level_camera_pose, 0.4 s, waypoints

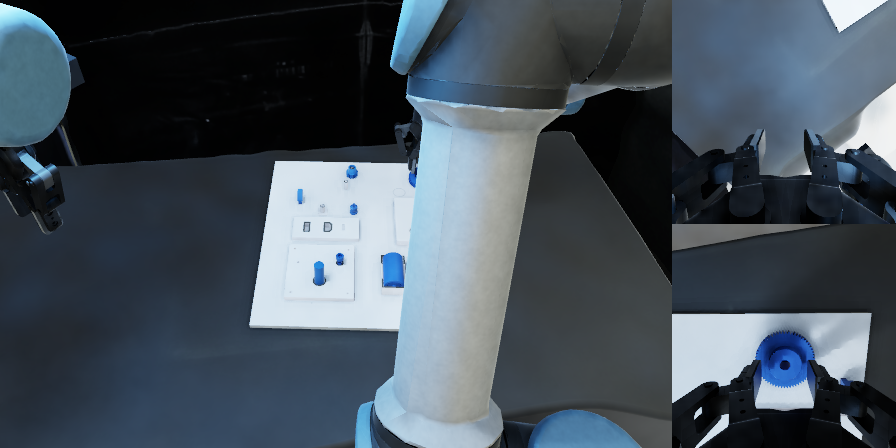R 173 673 780, 0 100 0, 100 0 -3, 42. L -317 412 406, -2 100 0, 82 2 -57, 36. Camera 723, 0 73 68, 100 0 0
R543668445500600500600500497042 L421603351498600500582502443036

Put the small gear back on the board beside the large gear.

R508667449500600501600500497042
